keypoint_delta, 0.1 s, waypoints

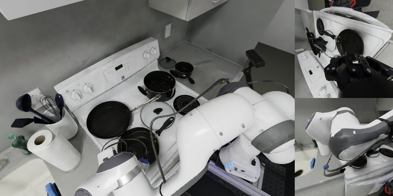R -69 707 228, 25 78 57, -35 62 -70, 33. Camera 832, 0 77 64, 100 0 0

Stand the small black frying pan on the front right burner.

R462552458518479510513493512
